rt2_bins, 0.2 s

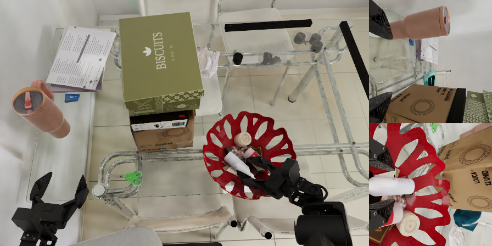R 399 -316 87, 57 62 -54, 71 -70 -7, 52. L 372 236 204, 95 -13 -29, -13 -99 0, 92. Camera 144 -103 1053, 40 -2 -92, -4 -100 0

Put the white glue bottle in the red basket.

0 128 128 128 128 128 128 109 128 128 128 128 128 128 0
